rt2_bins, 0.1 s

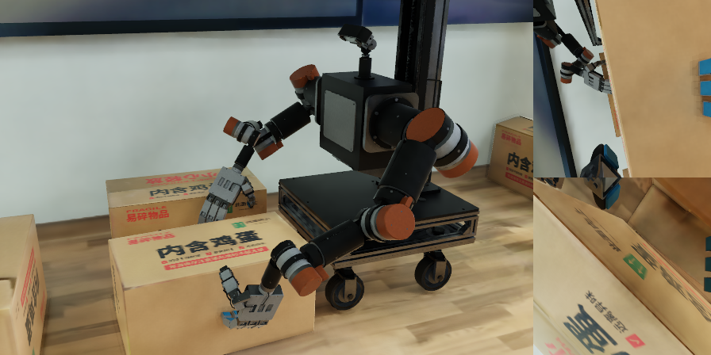R 409 -204 283, -37 -59 -71, -91 8 41, 142, tips -101 -34 150, -166 -203 125, -137 -222 123, -107 -240 121. L 573 299 282, -2 -96 27, -34 -25 -91, 144, tips -105 36 147, -158 206 126, -126 220 127, -95 235 127. Camera 938 1619 1111, -32 -88 -34, -94 34 0

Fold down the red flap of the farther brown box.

0 133 131 123 134 128 126 0 128 128 128 128 128 128 128 128 128 128 128 128 128 129 128 127 130 130 1 128 128 128 128 128 128 128 128 128 128 128 128
